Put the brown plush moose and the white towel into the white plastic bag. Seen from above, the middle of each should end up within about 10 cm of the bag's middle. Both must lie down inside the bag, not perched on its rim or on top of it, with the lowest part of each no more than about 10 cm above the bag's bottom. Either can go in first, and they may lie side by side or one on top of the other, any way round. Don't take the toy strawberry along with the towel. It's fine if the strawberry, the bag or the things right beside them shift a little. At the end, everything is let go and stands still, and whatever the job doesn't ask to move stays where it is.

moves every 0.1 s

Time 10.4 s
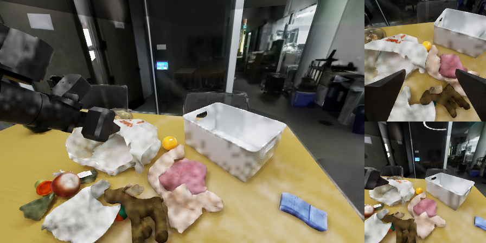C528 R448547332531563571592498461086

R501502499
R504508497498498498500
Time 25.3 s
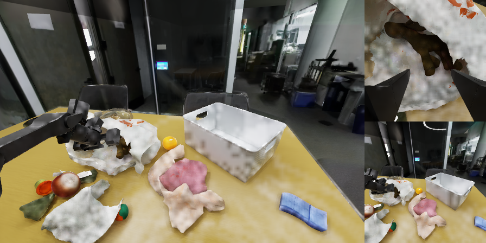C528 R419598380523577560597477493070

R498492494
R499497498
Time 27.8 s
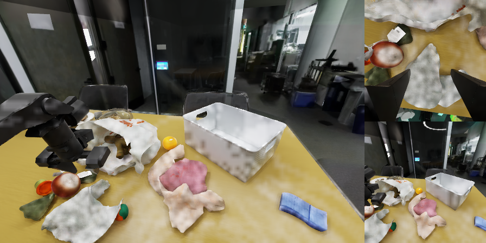C528 R420591335501598518600500495069

R499512499496500500515
R498515500495500500508
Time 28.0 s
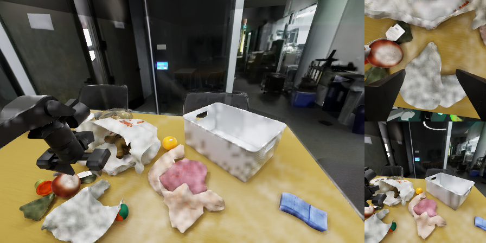C528 R419594335501599515600500496086

R499516500495500500500
R499514500496500500500
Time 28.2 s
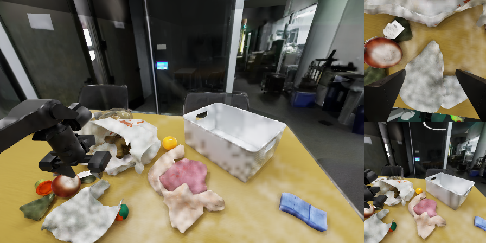C528 R419597335500599512600500496086

R499513500
R500514500
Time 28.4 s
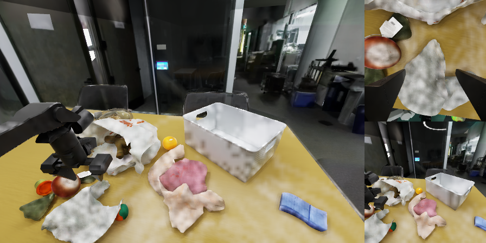C528 R419600335500599510600500496086

R500515500
R500515500
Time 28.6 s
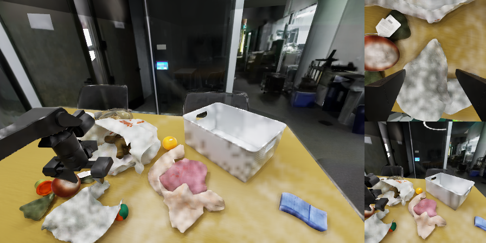C528 R419603335500599510600500496086

R500513500
R500513500
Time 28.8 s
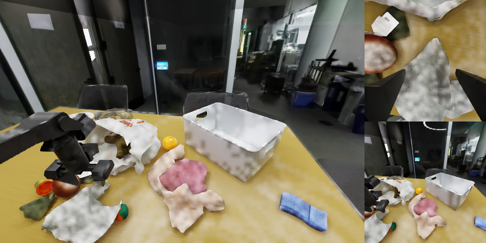C528 R419606335500599510600500496086

R500514500
R501515500
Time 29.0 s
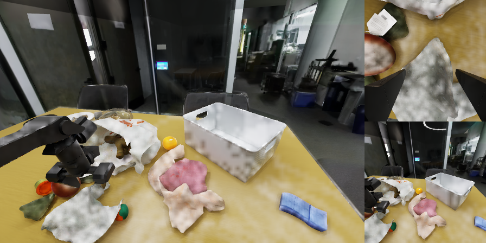C528 R419608335500599510600500496086

R500510500
R500508500
